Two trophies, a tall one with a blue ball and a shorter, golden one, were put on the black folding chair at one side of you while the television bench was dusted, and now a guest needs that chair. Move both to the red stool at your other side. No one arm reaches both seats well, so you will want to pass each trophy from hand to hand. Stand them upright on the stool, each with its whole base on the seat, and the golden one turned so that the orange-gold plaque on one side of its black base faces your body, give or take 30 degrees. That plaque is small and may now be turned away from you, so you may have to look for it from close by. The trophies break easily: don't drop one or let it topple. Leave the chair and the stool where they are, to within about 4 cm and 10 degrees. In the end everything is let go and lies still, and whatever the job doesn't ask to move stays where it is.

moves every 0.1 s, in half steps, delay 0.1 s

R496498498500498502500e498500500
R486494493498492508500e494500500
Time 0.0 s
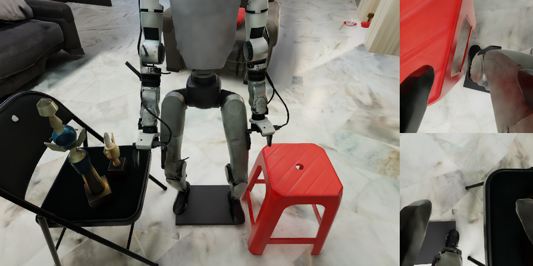C543 R456664385498584446400498501075e461584432 L556676420510593464403500474076e546587446

R469488485497484518500e488498500
R451478476495474530500e482496499
R439470468494464540500e476496499
R432460459494454550500e470494501
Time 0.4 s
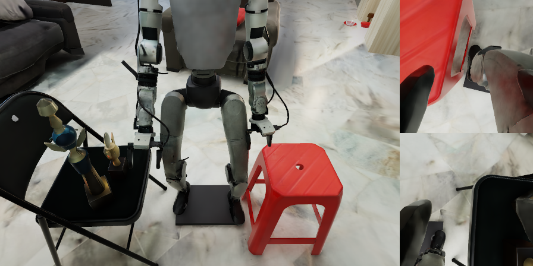C543 R450662383494583445401486490075e459583432 L556676420510593464403500474076e546587446

R430456457496446558500e466490499
R428450457497440564500e462488500
R430446459499434570500e460488504
R434440459499430576500e456486508
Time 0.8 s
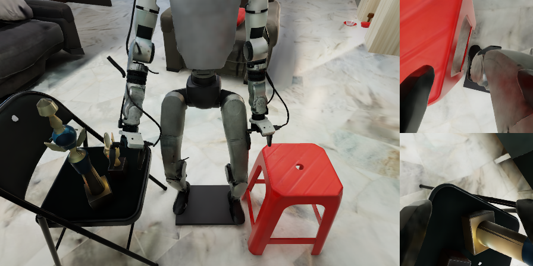C543 R435654375484577439425450457075e452581433 L556676420510593464403500474076e546587446

R441442468503426580500e454482508
R451446474507422580500e452480510
R463452485511420580500e453476512
R472462497513418581500e453474514
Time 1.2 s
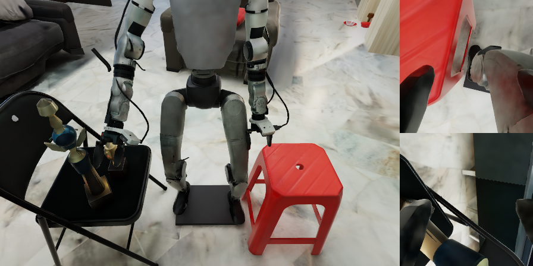C543 R426644371480571432483429432075e443578435 L556676420510593464403500474076e546587446

R478470511515418579500e453470516
R485484527519418575500e455468516
R496498544523418567500e457466516
R490504562526420561500e459462518
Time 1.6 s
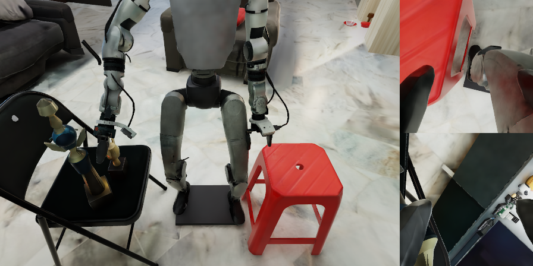C543 R423641374483569430541441431075e436573437 L556676420510593464403500474076e546587446

R487510578530424555500e461462518
R484516591532430547500e465460519
R484516599532436541500e469462519
R480516607533442533500e473462519
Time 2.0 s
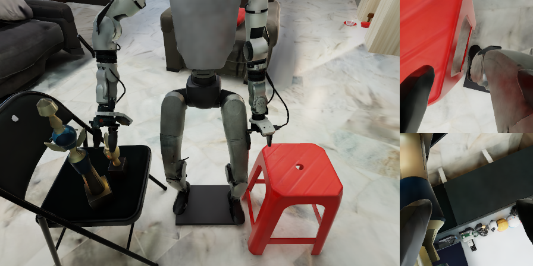C543 R422644388491578438583471452075e430566440 L556676420510593464403500474076e546587446

R478512607531448527500e477464517
R476508603529456521500e481466515
R478504597527464517500e483470513
R479498581522472513500e488474512
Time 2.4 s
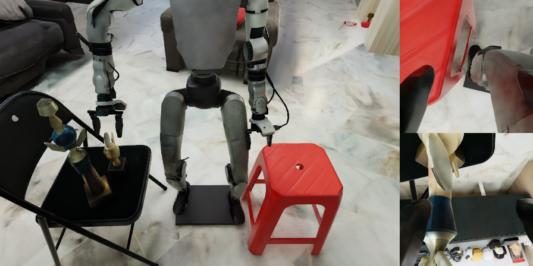C543 R419646406497587451597491477075e426561442 L556676420510593464403500474076e546587446

R481498565518480511500e490480510
R484498541510488506500e494488506
R483496521506496504500e496492504
R484496507
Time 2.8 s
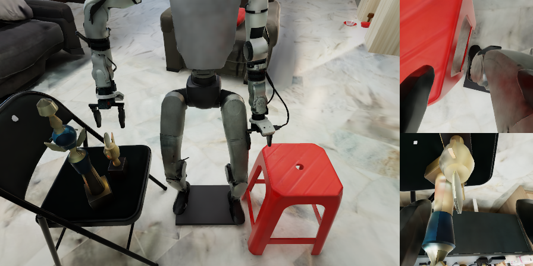C543 R419646417499592460599496489075e424558444 L556676420510593464403500474076e546587446

R484494501
R484494497
R484494495
R484494497
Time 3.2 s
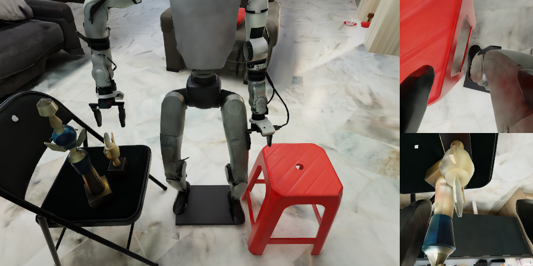C543 R419646417500592461599496489075e424558444 L556676420510593464403500474076e546587446

R486494497
R492496500
R494498500
hold
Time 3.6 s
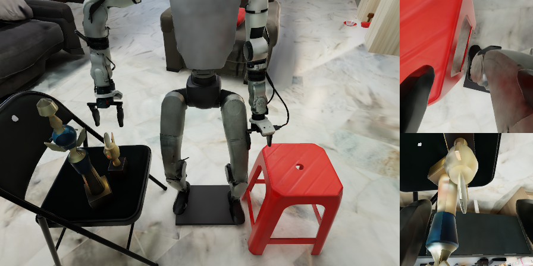C543 R417646417499592460599497489075e424557444 L556676420510593464403500474076e546587446

hold
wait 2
R494524492500502504468
R489548484500502508468
R477562477500506510480
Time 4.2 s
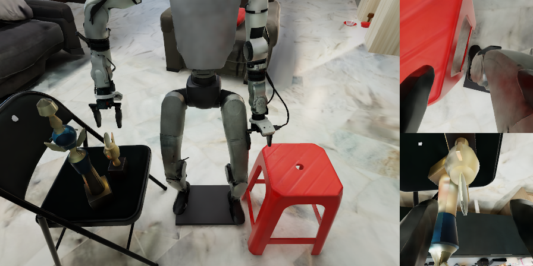C543 R417648416498592460599498489055e425560443 L556676420510593464403500474076e546587446

R475566477500508510500
R477540485500506508460
R480512493500504506460
R482496497500502504471
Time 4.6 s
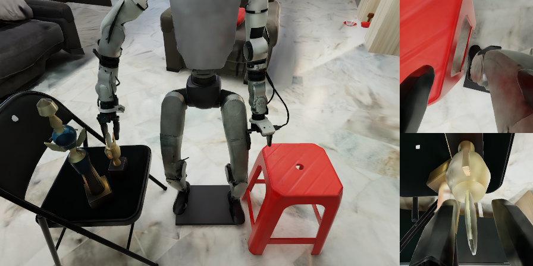C543 R416658413493591460599502487020e433572442 L556676420510593464403500474076e546587446

R498500500500502500490
R500500500500502500491
R500500498500502500491
hold
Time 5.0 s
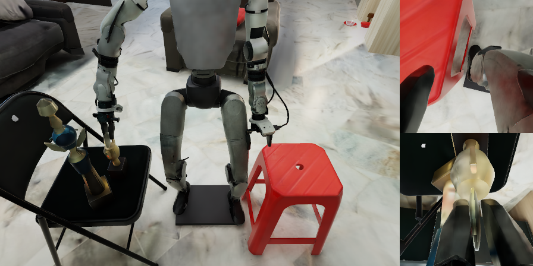C543 R415658413493591460599502487010e433571442 L556676420510593464403500474076e546587446

R500454500
R500406498
R512374500
R542380500500494490491
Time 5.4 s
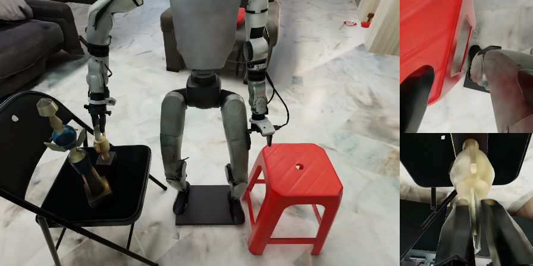C543 R409646413487591460598507484010e426560442 L556676420510593464403500474076e546587446

R538378504500496490491
R528376503500496494491
R526374503500496494491
R530376495500494492491
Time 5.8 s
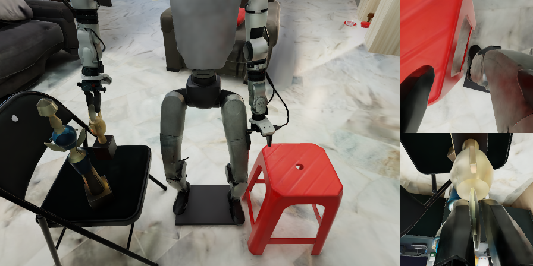C543 R411623414488591461599505484010e421537446 L556676420510593464403500474076e546587446

R524420495500494494491
R522468495500494494491
R520498493500494494491
R508494488
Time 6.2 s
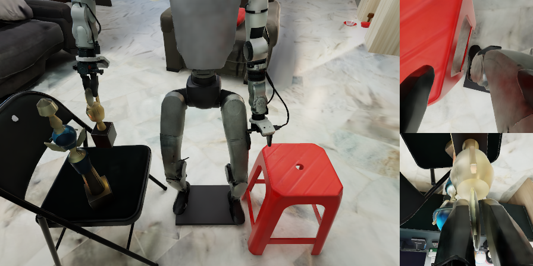C543 R413611414491592462599503485010e424526451 L556676420510593464403500474076e546587446

R506494490
R504494488
R504496490
R502496494
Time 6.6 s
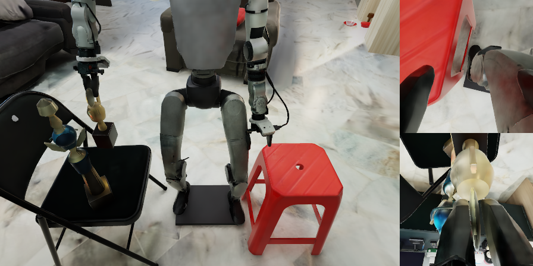C543 R414611413492592461599503486010e424526451 L556676420510593464403500474076e546587446

R502498496
hold
hold
hold
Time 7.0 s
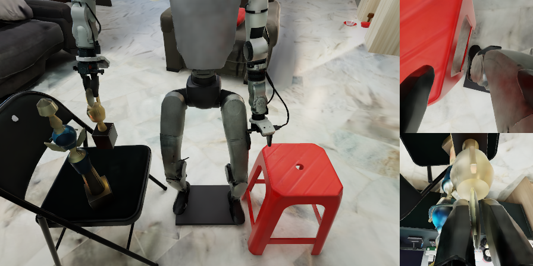C543 R414611413492592461599503486010e423526451 L556676420510593464403500474076e546587446

hold
R502504498e498502498
R508512492500498498491e496512494
R519526481500496498491e493524484
R529542473500494496491e489540476
R539554464502494496491e489552468
R554560454500492496491e492562462
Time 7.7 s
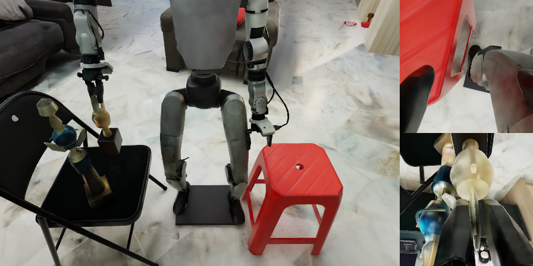C543 R419616409496592461599500490009e422531448 L556676420510593464403500474076e546587446

R568566449500492494491e496570456
R580566445500492494491e504576452
R588564443498492494491e514580451
R606560444498492492491e522582451
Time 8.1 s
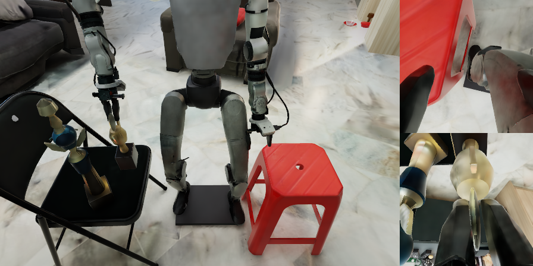C543 R432628401502592461600496496009e422544440 L556676420510593464403500474076e546587446

R618554449498492492491e532580451
R624546453498492492491e542576454
R628538459498492490491e548570458
R627528467498494490491e552562462
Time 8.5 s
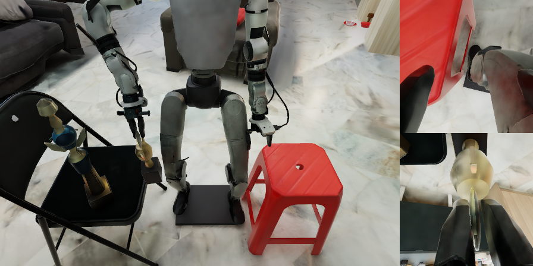C543 R456639393510592462599490502009e429559431 L556676420510593464403500474076e546587446

R621518473498494492491e553554466
R611510478500494492491e551544472
R595504484500496492491e545534478
R574500489500496494491e537524483
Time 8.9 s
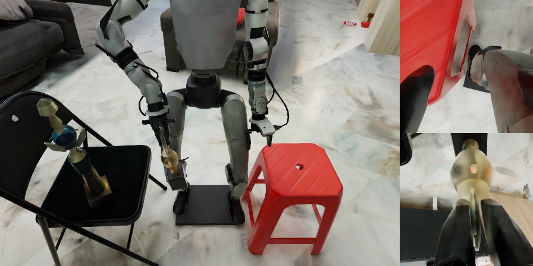C543 R474643390514592463599486504009e437568427 L556676420510593464403500474076e546587446

R552496490498498494491e524514489
R534494493e514506493
R520492493
R520490493
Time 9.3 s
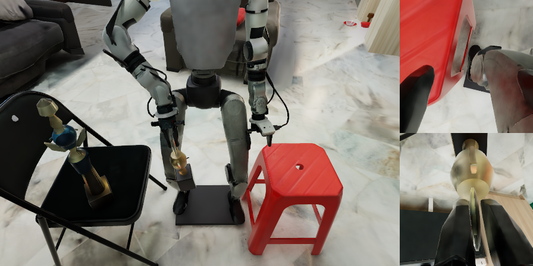C543 R478644389515592463599486504009e440570426 L556676420510593464403500474076e546587446

R520492497
R520494499
R520494499
R518494499
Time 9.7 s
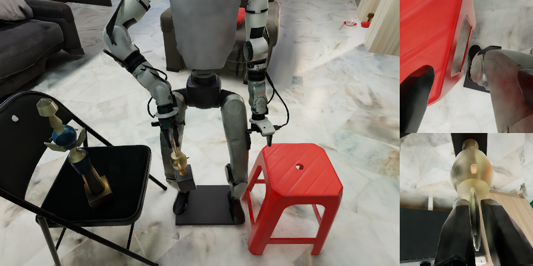C543 R479643389515591462599486505009e441570425 L556676420510593464403500474076e546587446

R512496500
R508498500
R506500500
R502500500
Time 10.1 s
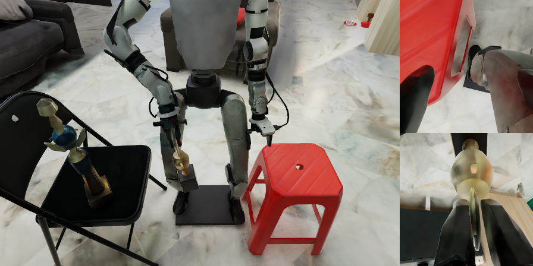C543 R481643389517591462599484505009e441570425 L556676420510593464403500474076e546587446

hold
hold
R508500500502494504491e506500494
R536498501504480512491e527502479
R568496503503462522491e554504460
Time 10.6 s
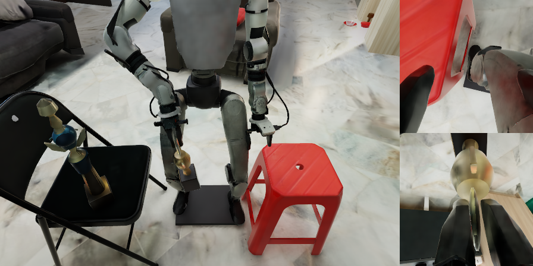C543 R482642389517591463599485508009e443570424 L556676420510593464403500474076e546587446

R580490501500446538491e578500449
R588480501494434550491e596492446
R572466493482430561491e604482452
R559456482474432561491e598474464
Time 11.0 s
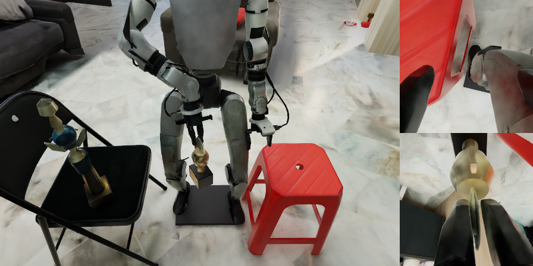C543 R500638389512593466591503541009e456569416 L556676420510593464403500474076e546587446

R541456480472444553491e581476477
R519468479476464539491e555482488
R502484488487482522491e524492495
R492494490494494512491
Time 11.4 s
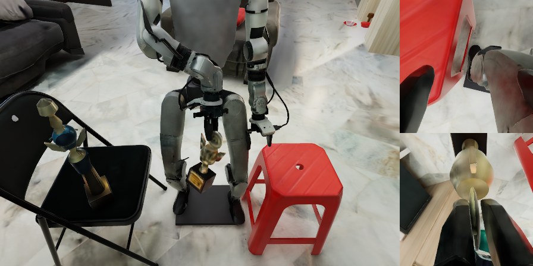C543 R508632386500589455570532564009e470566411 L556676420510593464403500474076e546587446

R494496492496498504491
R496496490
R498496490
R498496492
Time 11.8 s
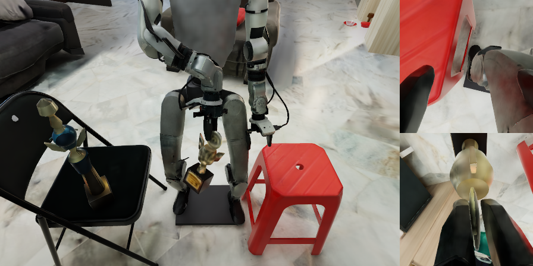C543 R508632386499589455568534565009e470565411 L556676420510593464403500474076e546587446

R496496492
R498498494
hold
hold
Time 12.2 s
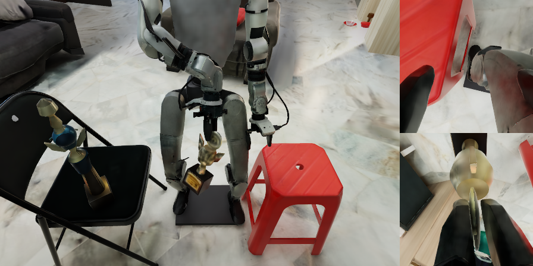C543 R508631385498588453568535565009e470565411 L556676420510593464403500474076e546587446

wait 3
L502500498500498500500e500500500
L510498494500492498500e500500496
L520496489500482494500e500498494
L531494483502470492500e498498488
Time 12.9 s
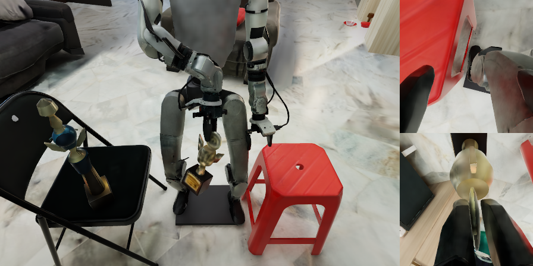C543 R507631385498588453568536564009e470565411 L558676419513593464404502471076e546587445

L537492481504460490500e499498486
L539492484506452492500e499498486
L535490487508446494500e496498488
L525488485510440498500e496498488
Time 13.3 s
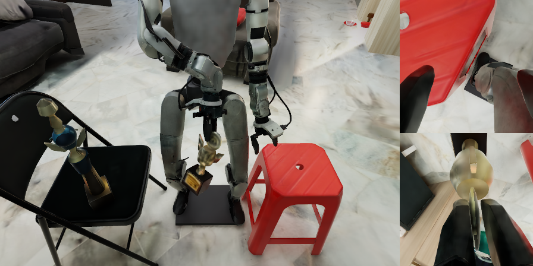C543 R507631385498588453568536564009e470565411 L565674416527592473416508446076e546586441

L507486480512438504500e495496482
L493484480514436513500e495494476
L475482481517440519500e495492476
L453476472517444529500e497490472
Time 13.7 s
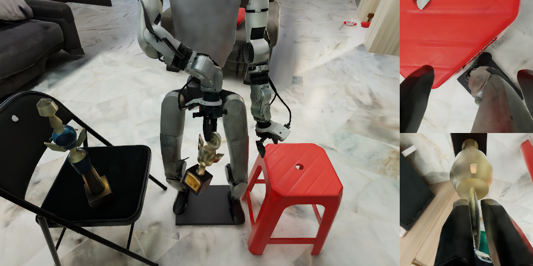C543 R507631385498588453568536564009e470565411 L565672413530595489437511423076e545586438

L431470463517450537500e497488470
L412460452516458545500e495488470
L398448440514468551500e495486466
L390434436510478554500e495486470
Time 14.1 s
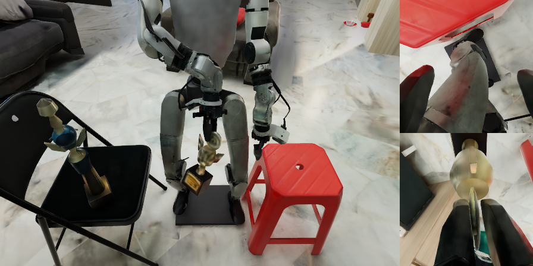C543 R507631385498588453568536564009e470565411 L554667407510599506460510409076e544584433

L389422432506488556500e495486474
L393408424500500556500e495486472
L401398422494508554500e495482470
L413392428490514550500e495484474
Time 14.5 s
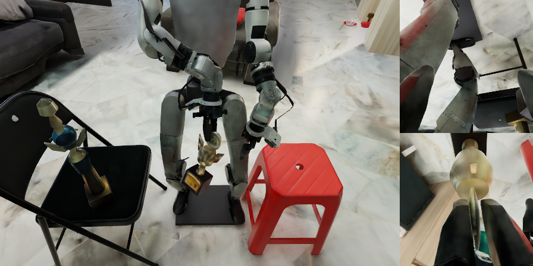C543 R507631385498588453568536564009e470565411 L536654397478597511464503407076e543581428

L425390435484520545500e493484476
L434392439480524541500e493484476
L446398446477524535500e495484478
L458406452477524527500e497486480
